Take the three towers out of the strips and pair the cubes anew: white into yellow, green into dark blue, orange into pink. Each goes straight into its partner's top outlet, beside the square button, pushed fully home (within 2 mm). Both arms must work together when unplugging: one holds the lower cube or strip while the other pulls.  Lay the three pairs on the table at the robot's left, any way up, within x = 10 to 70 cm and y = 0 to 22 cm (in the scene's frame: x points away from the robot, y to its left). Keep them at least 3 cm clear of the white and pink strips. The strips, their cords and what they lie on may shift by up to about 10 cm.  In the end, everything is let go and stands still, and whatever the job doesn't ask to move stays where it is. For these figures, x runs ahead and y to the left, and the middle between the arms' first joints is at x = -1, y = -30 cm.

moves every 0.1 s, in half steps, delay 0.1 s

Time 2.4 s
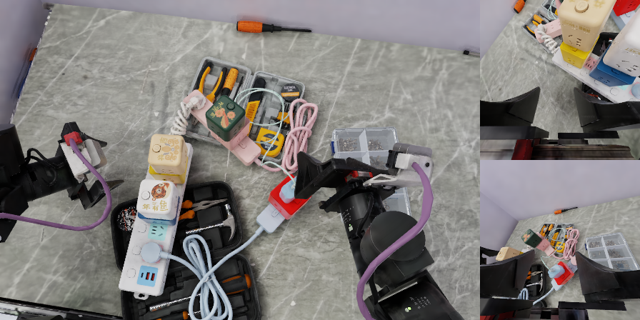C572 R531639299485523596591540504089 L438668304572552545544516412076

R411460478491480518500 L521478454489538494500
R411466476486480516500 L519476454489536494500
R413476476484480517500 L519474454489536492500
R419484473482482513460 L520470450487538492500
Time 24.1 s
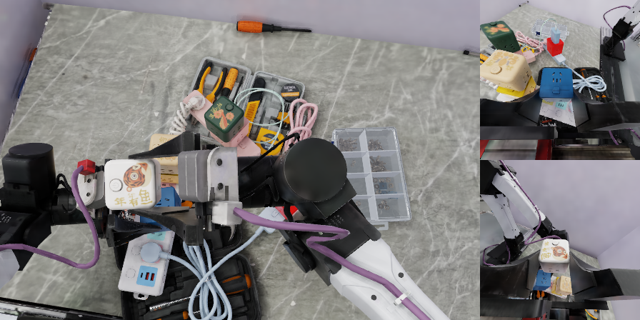C572 R465602277401491493496467594058 L463657279596525511515485402060

R497594521468508479490 L503488504508502497490
R503560508477506483490 L503488504508502497490
R504528501486502490490 L503488504506502497490
R504510497491500495490 L503488504506502497490
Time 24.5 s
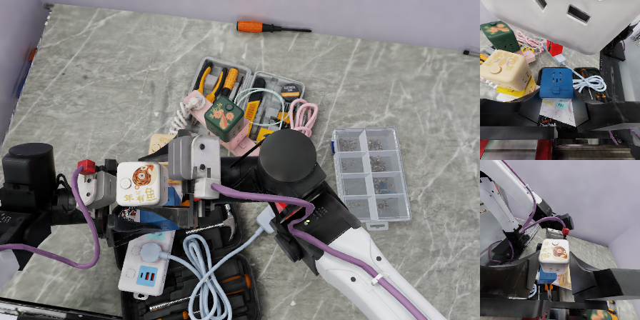C572 R463617281400500497497482598058 L463657279596525511515485402060

R501502496 L502488502506502497490
R499496496 L502488502506502497490
R499494496 L502490502
R502494498 L502492500
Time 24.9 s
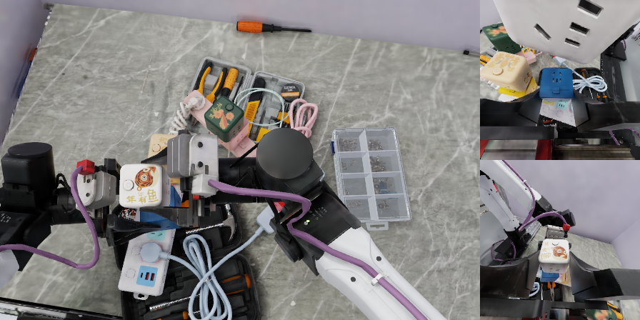C572 R464619280400502497497485599058 L463657280596524511515487402060

R499494496 L502494500
R499494496
R499494496
R502494498
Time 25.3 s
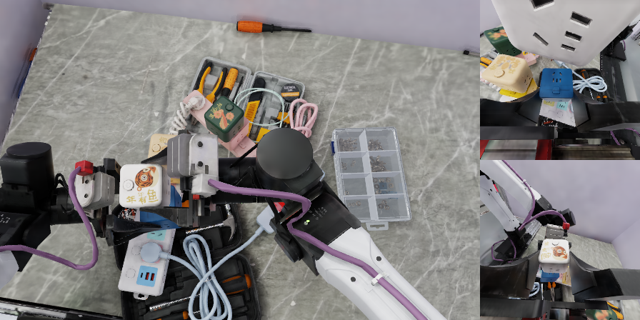C572 R464619280400502497497485599058 L463656280597523511514488402060

R502494498
R500494498
R522488498502500500490 L478496500496498503490
R542480499 L455492499495496505490
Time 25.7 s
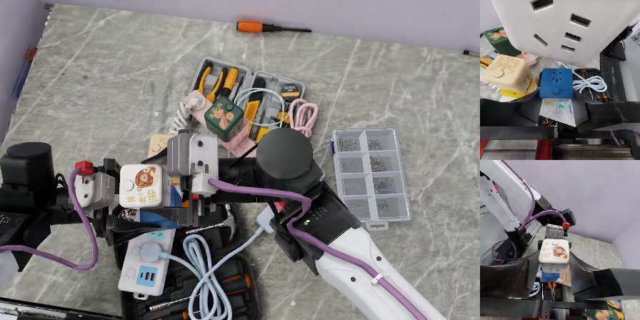C572 R464619280400502497497486599058 L463656280597523510513488402060

R566476497499506492490 L441492499486492512490
R589474498495512485490 L435506496477486518490
R582480495493516481490 L451522484467488522490
R569494491490514477490 L462532478463488524490
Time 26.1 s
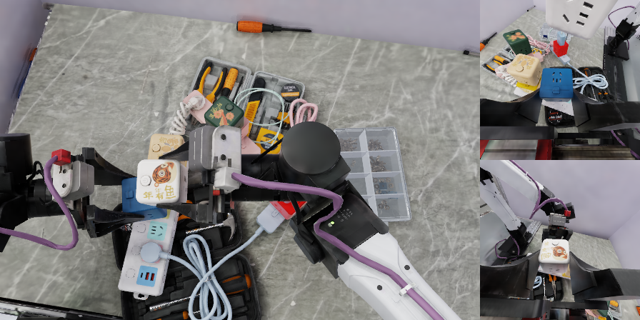C572 R470616281400504500499487599058 L457651283596526514517490402060

R568512493487518472490 L461536486460484529490
R577524502486524466490 L457534497459478533490
R583520511491528467490 L452534504457474537490
R585508511495526470490 L450532506455472538490
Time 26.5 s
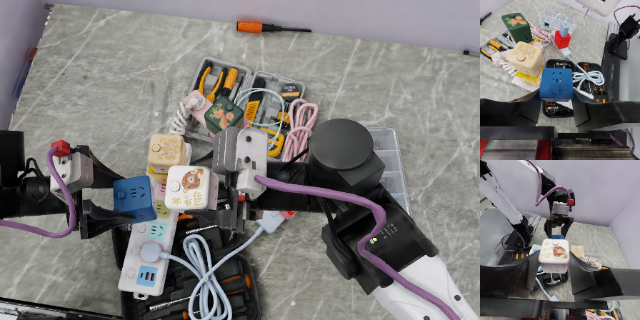C572 R481616279402517508507493600058 L452652283591537516525481405060

R580504507497524472490 L454532505455472536490
R580508505500522474490 L456534505456474531490
R588516506499524470490 L456534505456472531490
R598520506499524468490 L455532507457472533490
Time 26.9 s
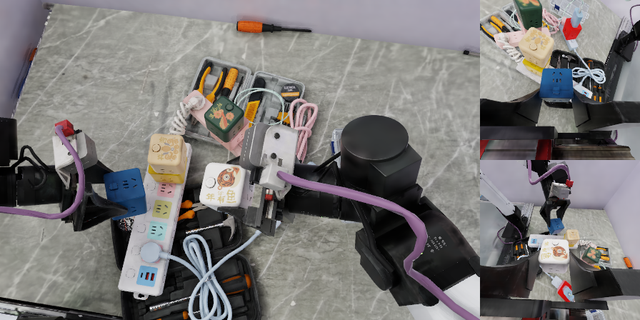C572 R492617280406529519518495598058 L448652286584551520537474411060

R586516504499520472490 L459528507462474530490
R580514503500518474490 L457526509462476530490
R573514500500516476490 L457528509461474533490
R577516500500516474490 L458528513461474533490
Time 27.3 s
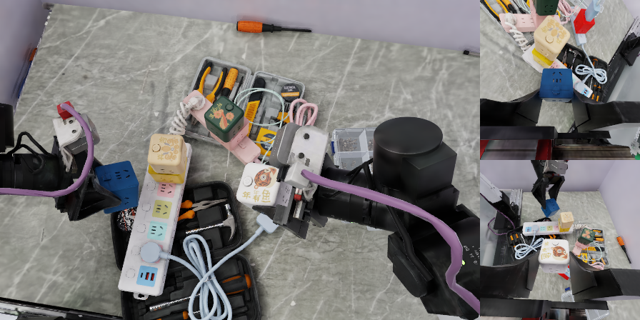C572 R504621281413542528528494596058 L444653290576562521549469418060

R584516503500516474490 L457528511463474532490
R589520502499518470490 L459528511463476532490
R595524499497518468490 L460528513463476534490
R592526495497516470490 L460528513463476534490
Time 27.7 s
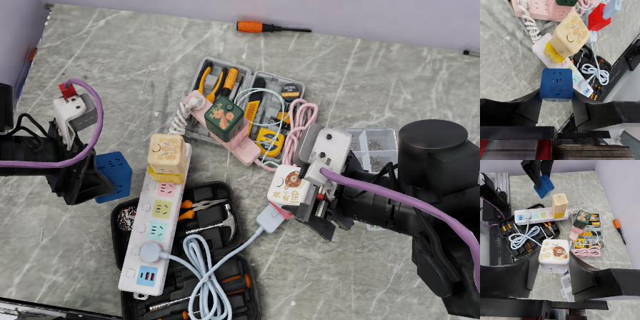C572 R516625282422552535536493593058 L440654295566572521560466427060

R592528493495514470490 L460530513465476534490
R590528493495512470490 L457530511465474534490
R584530490493512471490 L458530513465474534490
R577530489493510471490 L458532513465474536490
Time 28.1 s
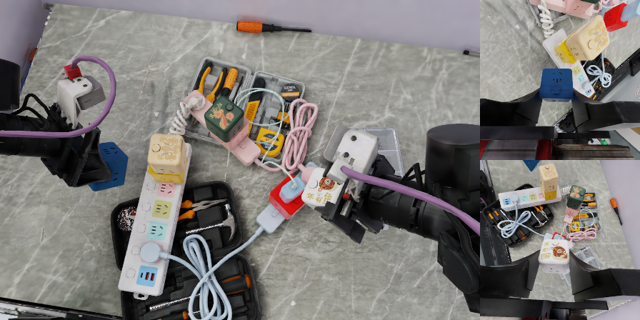C572 R527630283432562539543491590058 L437655300557580519568466435060

R581534489491510471490 L458534515465474536490
R587540486489510469490 L456534515466474538490
R589542486487510470490 L456534513466474538490
R590550481483508468490 L457534509467476536490
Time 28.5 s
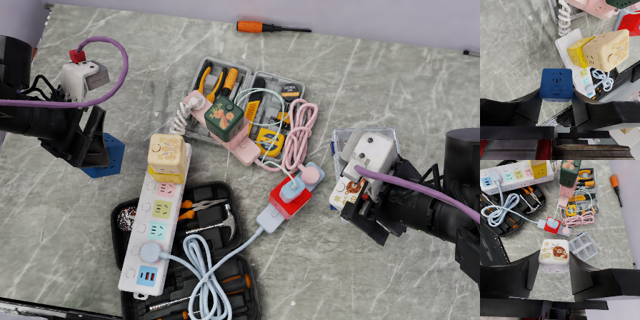C572 R540635282445572542549487586058 L434657306545588515579469447060

R590558477479508469490 L458532503469478533490
R579558477479506471490 L461530496473480531490
R571560476478504475490 L461530498473480533490
R565562475476502478490 L460534502471478535490
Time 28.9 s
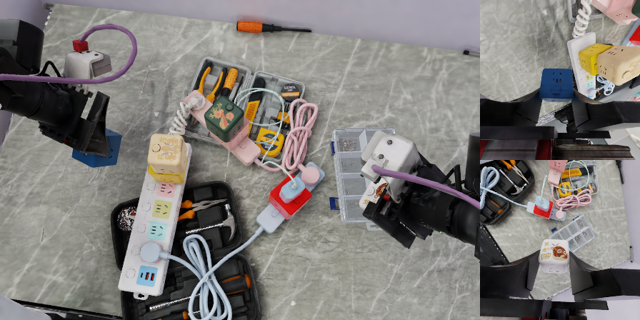C572 R551638282456579542552484584058 L432659311536593512585473456060

R570570470472502476490 L455540511468474540490
R580576469468504475490 L448548517465472544490
R566568467470502479490 L450544504468476540490
R567570463468502477490 L454538491470478537490
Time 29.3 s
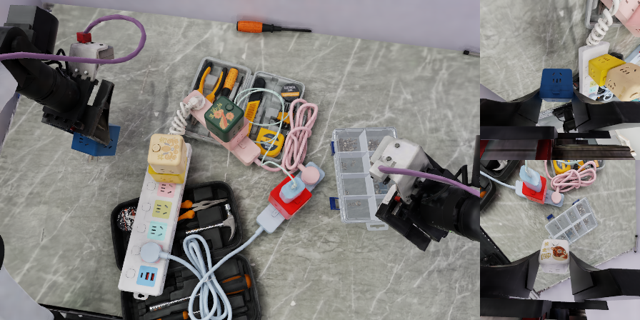C572 R561646280467587537554485583058 L429663317523597507592480467060

R568570459468500477490 L456528481473482533490
R578576455464502476490 L459522484475484532490
R564566457467500481490 L463520484478488528490
R563568453465500481490 L463528484476488528490
